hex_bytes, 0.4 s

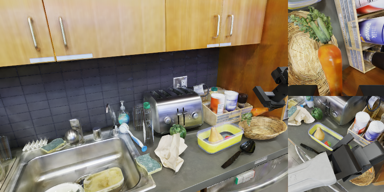R 644 388 809, -15 84 51, -4 -52 85, 18. Camera 532, -2 33 94, 100 6 0

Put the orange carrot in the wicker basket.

75871F9848337F6804FFF
